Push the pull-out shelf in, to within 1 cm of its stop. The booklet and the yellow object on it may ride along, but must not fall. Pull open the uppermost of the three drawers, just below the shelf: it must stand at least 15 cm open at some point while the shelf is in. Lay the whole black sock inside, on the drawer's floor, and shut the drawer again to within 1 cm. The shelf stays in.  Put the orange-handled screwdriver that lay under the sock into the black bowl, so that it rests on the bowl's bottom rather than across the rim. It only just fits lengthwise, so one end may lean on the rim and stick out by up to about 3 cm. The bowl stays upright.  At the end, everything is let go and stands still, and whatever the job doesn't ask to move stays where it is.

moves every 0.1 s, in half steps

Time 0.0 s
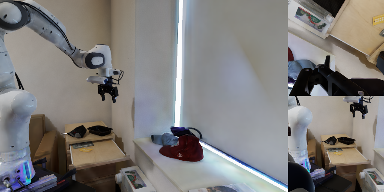C507 R447546526507598521416494554089e368448425

R499524494502500504500
R498546488501502506500
R497590477504502512492
R497624468504502516492
R496656462506504520488
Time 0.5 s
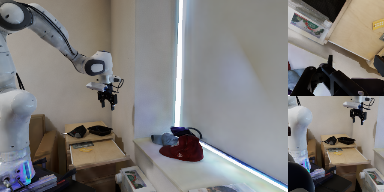C507 R446559522501598521418489556081e370448428

R494672458507504521495
R494678458507504521490
R496680457507504521494
R500680457506504520489
R503680458504502521494
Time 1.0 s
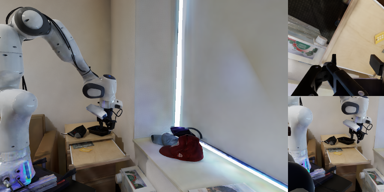C507 R442592512485595526423472558066e381452444

R507684458503502519490
R510684459503502519494
R515686460503502519490
R513688464504502521494
R509686470507504521490
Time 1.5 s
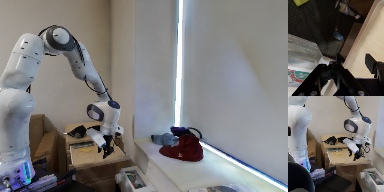C507 R440621502475593527428463559053e396463465

R508684476508504523494
R495646516507502519495
R485608553509502513500
R480562583508500507500
R478526592508500503500
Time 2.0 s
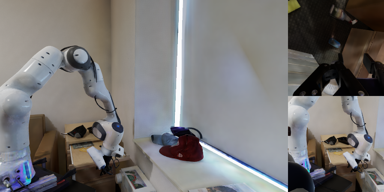C507 R437648501465589529434454560046e412483477

R481506584
R484498574
R481500571510508506500
R475504578518512513500
R461508604534518525500
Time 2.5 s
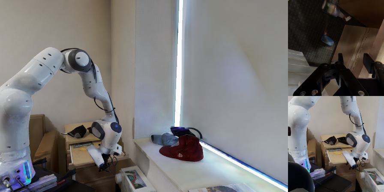C507 R431649515462586534436449558046e411486480

R450510625547520534500
R443512642557520540500
R441512650562520542500
R439512656565520543500
R439512660565522543500
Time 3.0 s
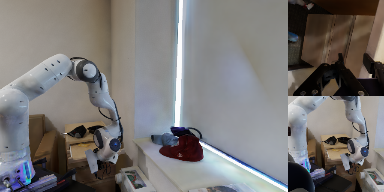C507 R420650534450563560457422545046e421496479

R438512663565522543500
R439510665563522544500
R439508665563522544500
R441508664565524543500
R444506660565524543500
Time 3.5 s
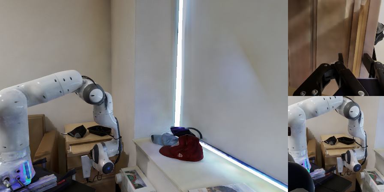C507 R404651563447517583489401513046e430524478

R446506657562524542500
R458506641552522534500
R467506628540518524500
R477504607525512514500e448598529
R483502592514508506500e446560539
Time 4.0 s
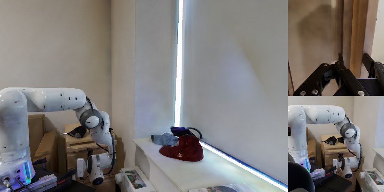C507 R394652584456486589507401488046e426550480

R492498567508504503500
R497494547
R506492529
R511494517
R511496512
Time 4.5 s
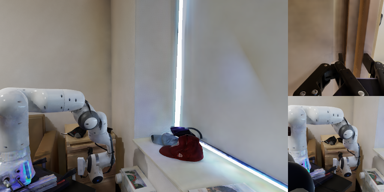C507 R393652590456484589507401486046e422553483

R506496508
R500498504
R497500504
R496500502
hold
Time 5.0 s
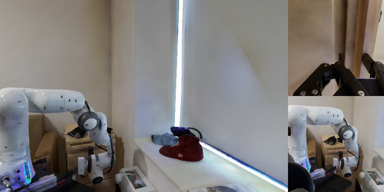C507 R393652591457483589508402485046e421554483

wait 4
R499494498
R499490498
R495490507
R490490516
R487490523e481486524
R486490525e476488528
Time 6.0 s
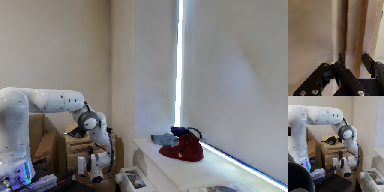C507 R393652593458482589508402484046e420554484

R486490525
R486490521
R493484513
R498478505
R500500500
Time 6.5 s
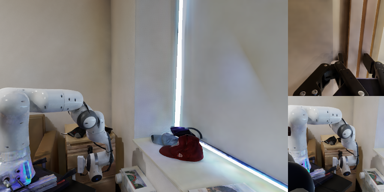C507 R391651596457482589508402484046e417553487

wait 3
R500488500
R500476500
R501464497
R502450495
R501438493e516426510
R503430492e516418510
R503432485
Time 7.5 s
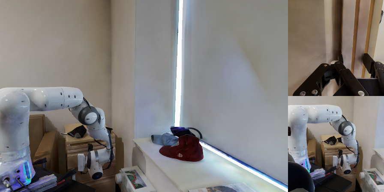C507 R391648596457484589508401486046e418549488

R505424479
R512424467505500502500
R517424455508500503500
R525424440511500503500
R533422424513502504500
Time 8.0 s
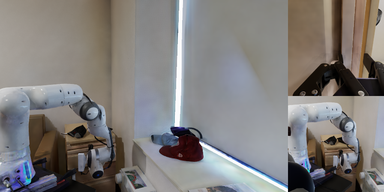C507 R393648591456489589506401491046e420544488

R543426401513500504500
R552428383515500503500
R558428373515500503500
R560428368515500503500
R560430369513502504500
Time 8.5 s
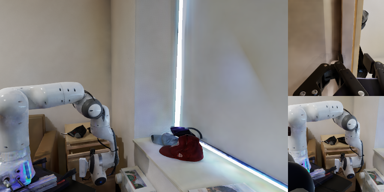C507 R402648573456489589507401491046e426540482

R559430370513502502500
R558430373513502502500
R557430376513502502500
R557430376513502502500
R557430376514502502500
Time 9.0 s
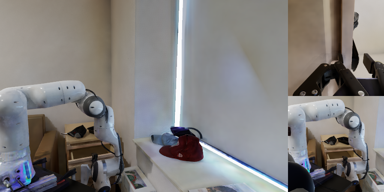C507 R411648554456489589507401491046e432538475

R549450391515502503513
R541470406515502503513
R533482424514504502531
R525504435512502501522
R516510440509500500530
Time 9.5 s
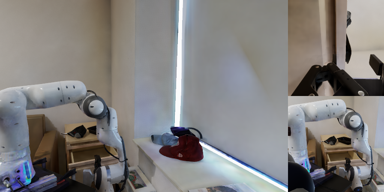C507 R421647538457486589508401488072e437538468

R511516443509500500522
R507510444507500501512
R506500447507500501500
R501496459507500501500
R496494471506498499500
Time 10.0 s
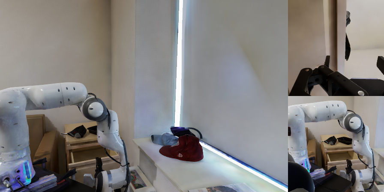C507 R424648531458485589508401488090e438541464

R492496480506498499500
R489496483506498499500
R487496484506498499500
R487496484506498499500
R491498487506500499500
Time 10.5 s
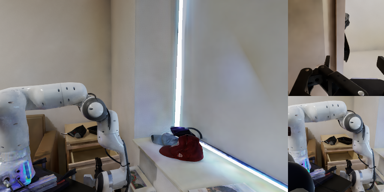C507 R424648530456485588508401487090e438541464

R495498491
R500498496
hold
hold
R500500504
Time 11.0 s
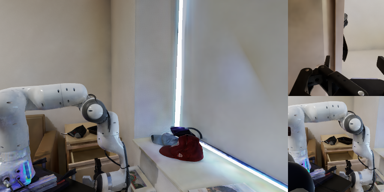C507 R423647528457483589508402484090e439541462

R497500504
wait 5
R497474499492498493500
R497446499487494484500
R496392502475490470500
R495346503464486458500
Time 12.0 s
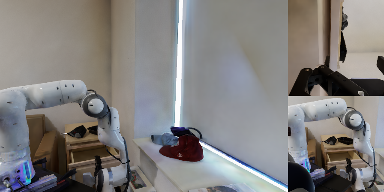C507 R424642529454488588502401488090e437532464

R475322529453480444500
R451310553444478437500
R415340592445480434500
R396368622449484436500
R384404637452488442500
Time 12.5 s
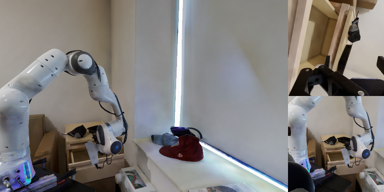C507 R416618546445532577463408512090e415486475

R379436635454492447500
R386456632456494451500
R397466628457496452500
R411468632459496451500
R418468642461496451500
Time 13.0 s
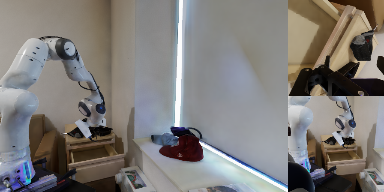C507 R394611571454566560435429527090e388470480

R418470646461494451500
R426474644464494453500
R452486611475500466500
R461498606478502466500
R490508575482504473500
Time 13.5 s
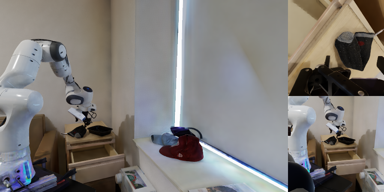C507 R375604597472588538415459531090e368473488

R477502600476502467500
R455494622473500460500
R432484646468496456500
R431486640474496459500
R446494625480498465500
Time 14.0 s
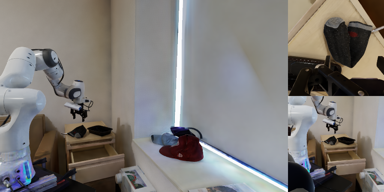C507 R363601615492597521406486530090e353484496

R479506585488502477500
R508510554493506486500
R520508530496506493500
R518500518498506496500e511518512
R510494511499506498500
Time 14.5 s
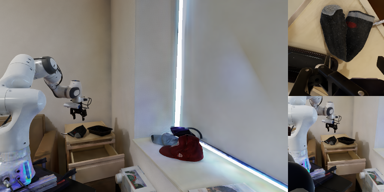C507 R362603623500599517405495530090e349494501

R502492508498506501500
R497494506499506503500
R496498505
hold
R497504499
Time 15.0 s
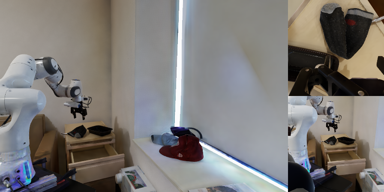C507 R362601624500599516406495532090e350495502

hold
hold
hold
hold
R506516515
R510536528501504502500
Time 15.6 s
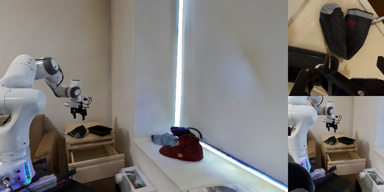C507 R362602625500599516406495533090e351497503

R515568546501506502500
R520596560501508502500
R513612552501506502500
R505618540
R496604527
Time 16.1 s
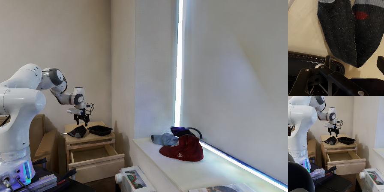C507 R366620630501599515407495536090e354511508

R489586522
R489550522505500502500
R490522519506500503500
R489516513506500503460
R490516507504500503460
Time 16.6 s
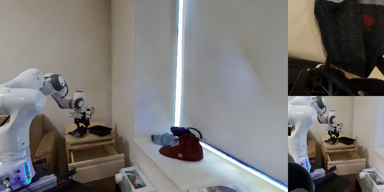C507 R366626632501599515407495536088e356519510

R489516506504500503460
R489522501502500504460
R489520501502500504460
R490520498501500502460
R490520498501500502460
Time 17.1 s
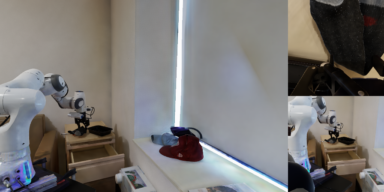C507 R366626633500599517407494537072e356520510

R490520498
R493516499501500502460
R499504503502498499460
R500504500502498499460
R500504500502498499460
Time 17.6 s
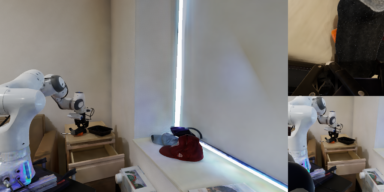C507 R365628633500599517407493537061e356521510

R500504500502498499460
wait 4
R500480496
R500458491
R504420478
R509384461
R520350440
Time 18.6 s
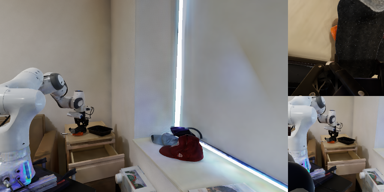C507 R365622633500598518407493537061e355515509

R527332423
R526348416
R523374414
R515416425494498501490
R509450439496496500490
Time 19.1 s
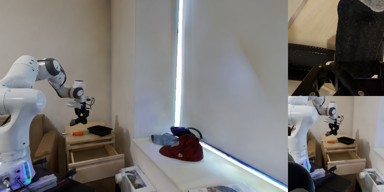C507 R368602626499598519408492538061e353496503

R507470453495496498490
R508478464496496497490
R508476471
R508472476
R508470480e507466483
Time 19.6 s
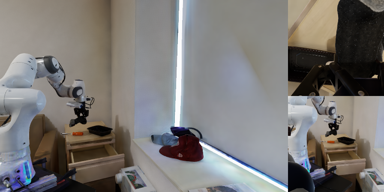C507 R369601623500598517407493537061e352493501

R505478484e509472486
R504490487
R501500493
R499508498
R499508503
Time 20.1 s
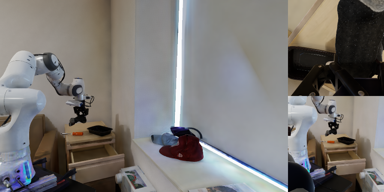C507 R369598620500599517407494536061e353489499

R501506506
R504502507
R504500507
R502500508
R499498507
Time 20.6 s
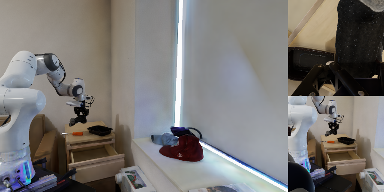C507 R369599620500599517407494536061e354489499

R497498508
R498500505
R500502504
R501504502
R501504502
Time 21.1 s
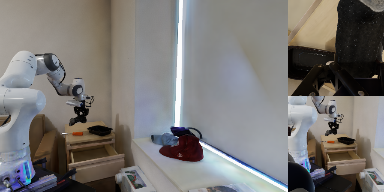C507 R369598621500598518407493536061e354489499

R501504502
R501504502
R500504500
hold
hold
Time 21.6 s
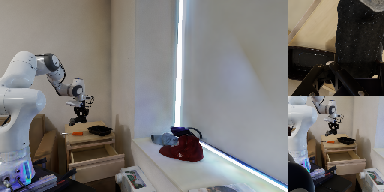C507 R369599621500598517407494536061e354490500

hold
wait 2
R518500479
R533502460498504501490
R563506422496506500490
R584504389494508501490
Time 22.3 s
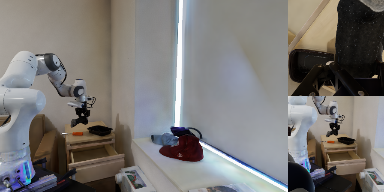C507 R373600619501599516408495539061e355489499

R598498363496510500490
R601494348496510502490
R599492340496508502490
R595492336497508504490
R589504338497508504490
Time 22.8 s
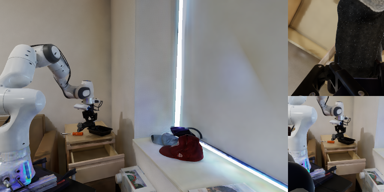C507 R397603594504600509412499548061e360478492

R586518340497510504490
R567558364499506503490
R550594388
R523630427
R506654459
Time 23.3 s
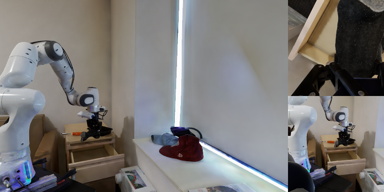C507 R410617574502600506415499552061e366477491

R497670481e535590567
R499678494e538608573
R506674503
R514668510
R523646518506500499490
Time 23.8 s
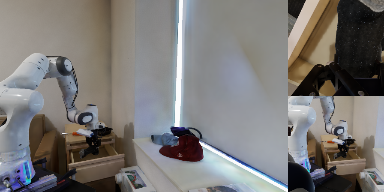C507 R408646570502600505414499552061e372493502

R527630522506500499490
R533614528506500499490
R538606530508498498490
R538594530508498498490
R536586526508498498490
